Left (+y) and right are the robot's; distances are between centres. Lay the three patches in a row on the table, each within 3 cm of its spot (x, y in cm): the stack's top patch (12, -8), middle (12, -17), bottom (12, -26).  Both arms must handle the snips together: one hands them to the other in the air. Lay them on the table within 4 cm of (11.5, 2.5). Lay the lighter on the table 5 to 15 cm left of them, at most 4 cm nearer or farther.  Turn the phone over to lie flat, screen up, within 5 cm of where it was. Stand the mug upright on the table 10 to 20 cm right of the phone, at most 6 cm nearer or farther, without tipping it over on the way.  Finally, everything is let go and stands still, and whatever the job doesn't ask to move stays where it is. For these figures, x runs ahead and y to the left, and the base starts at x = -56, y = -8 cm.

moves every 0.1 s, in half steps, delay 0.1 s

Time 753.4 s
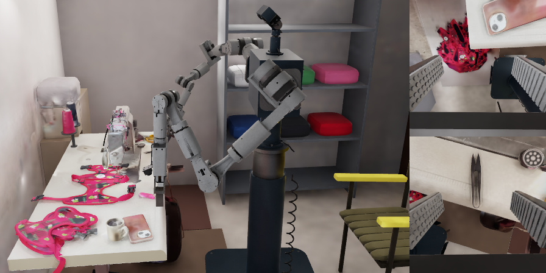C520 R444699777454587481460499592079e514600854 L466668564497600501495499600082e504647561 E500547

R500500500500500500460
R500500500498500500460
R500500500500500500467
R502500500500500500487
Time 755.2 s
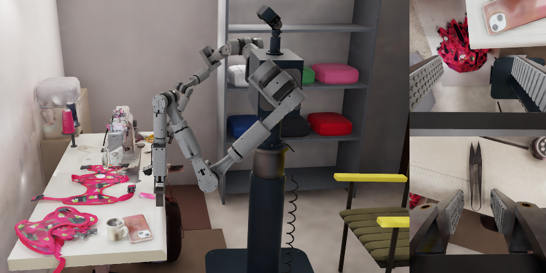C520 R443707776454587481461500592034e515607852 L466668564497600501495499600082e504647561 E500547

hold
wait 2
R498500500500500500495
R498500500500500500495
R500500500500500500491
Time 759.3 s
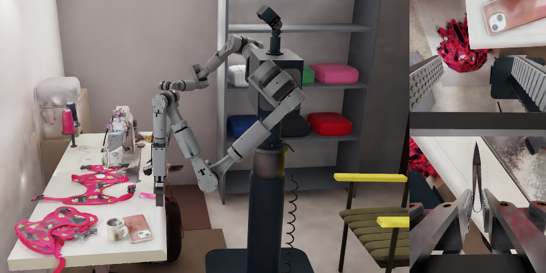C520 R444696731477591465412496547012e497629824 L465668565497600501495499600082e504647561 E500547

R503492484e496504492
hold
hold
hold
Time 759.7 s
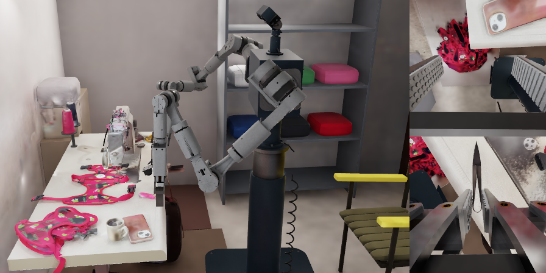C520 R445695727479591463410497543012e495630820 L466668564497600501495499600082e505647561 E500547

hold
R496502492500496500500e498504494
R491502472500488500500e489510474
R488502448498480500500e480516451
R485500423494472500500e474520433
R489498406494464498500e469520415
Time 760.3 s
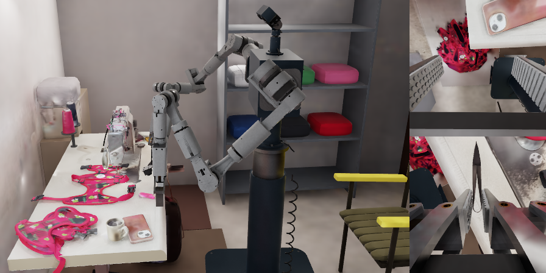C520 R442696717485590460404497528012e492633811 L465668565497600501495499600082e504647561 E500547

R500496394492460498500e467516405
R508490390490460498500e471510407
R513488402492464498500e475504415
R515488420492472500500e482500433
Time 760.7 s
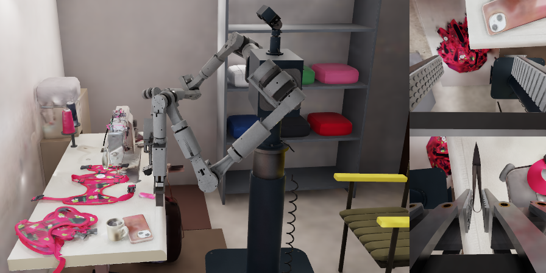C520 R443695696500588453400499498012e486635795 L465668565497600501495499600082e504647561 E500547

R512492450494482498500e491500460
R505496482498494498500e497500484
R500498496
hold
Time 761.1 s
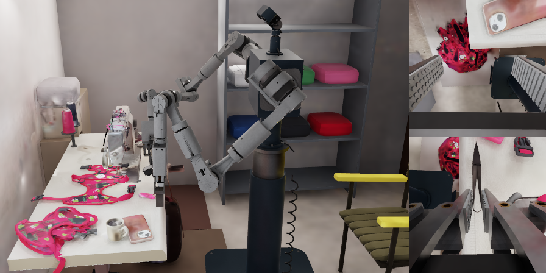C520 R444694689504587451400500491012e484636787 L466668564497600501495499600082e505647561 E500547

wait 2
L494504502500502502500e502500498
L476510507502510504500e504502494
L455520514504518508500e506502488
L437528520506524512500e511502482
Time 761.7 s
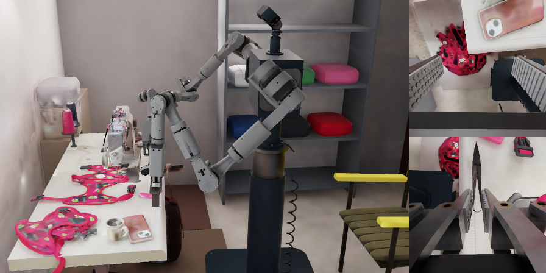C520 R444694689504587451400500491012e484636787 L461669566493600503501497600082e505647560 E500547

L427536523505530514500e513502478
L421542525505532516500e515502477
L417546523505532518500e515502477
L421548519503532518500e515502477
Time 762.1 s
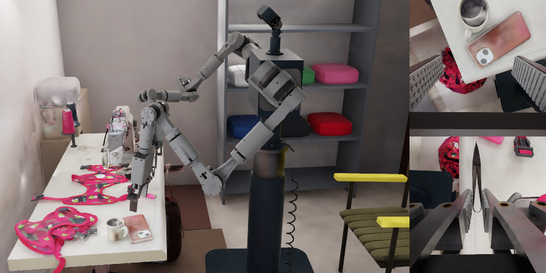C520 R445694689504587451400500491012e484636787 L441678573480597512529494596082e508648555 E500547

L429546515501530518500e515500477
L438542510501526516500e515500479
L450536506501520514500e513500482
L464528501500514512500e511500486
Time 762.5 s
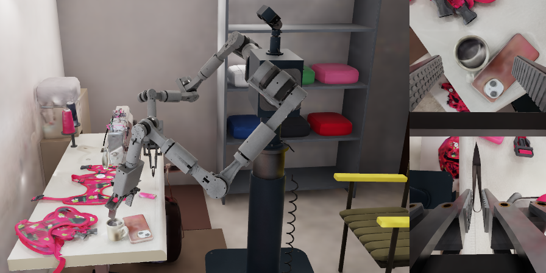C520 R445694689504587451400500491012e484636787 L428686576471594518547497588082e511648551 E500547

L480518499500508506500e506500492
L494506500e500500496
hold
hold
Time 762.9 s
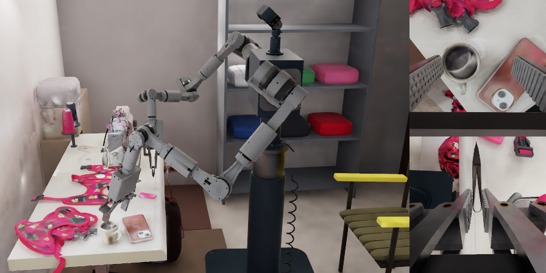C520 R445694689504587451400500491012e484636787 L424689576469593520551499586082e512648550 E500547

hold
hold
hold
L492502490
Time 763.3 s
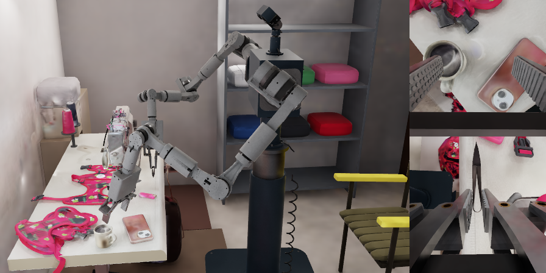C520 R445694689504587451400500491012e484636787 L424689576469593520551499586082e512648549 E500547

L487502480
L485500477
L483500477
L483500477
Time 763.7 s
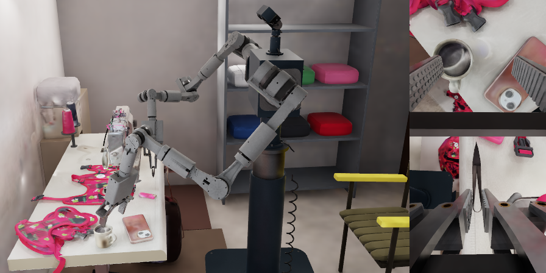C520 R445694689504587451400500491012e484636787 L422690572469593520551499586082e511647548 E500547

L485500477
L485500477
L485500479
L489500486
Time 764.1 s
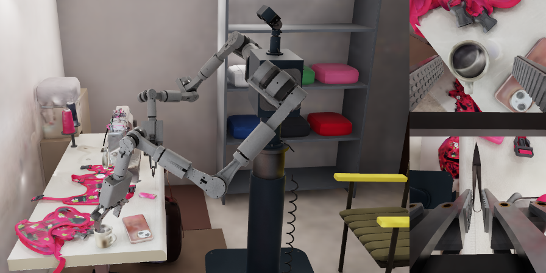C520 R445694689504587451400500491012e484636787 L418691567469593520551499586082e509645546 E500547

L494508494
L498516498
L500518498
L500516496
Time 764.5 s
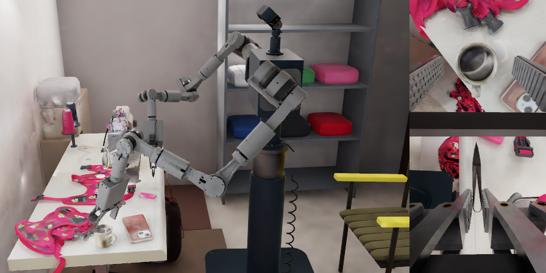C520 R445694689504587451400500491012e484636787 L416692566468593520551499586082e509644545 E500547

L500510498
L500508498
L500510500
L500512500
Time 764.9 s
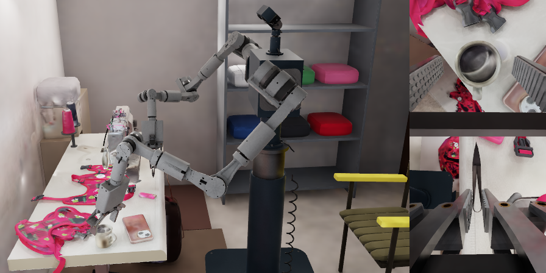C520 R445694689504587451400500491012e484636787 L416694565468593520551499586082e509645546 E500547

L500510500
L500508500
L502508500
L502508500
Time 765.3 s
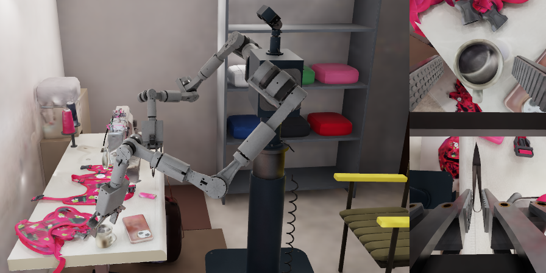C520 R445694689504587451400500491012e484636787 L416696565468593520551499586082e510645546 E500547

L500508500
L500506500
L500504500
L500506500
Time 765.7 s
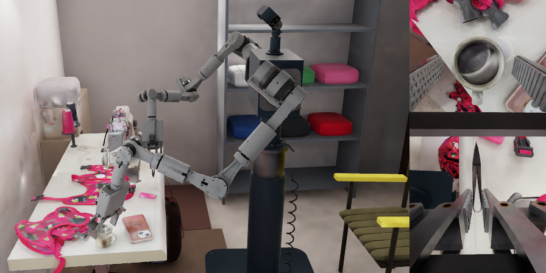C520 R445694689504587451400500491012e484636787 L416698565468593520551499586082e511646546 E500547

L500506500
L502504500
L500504500
L500504500
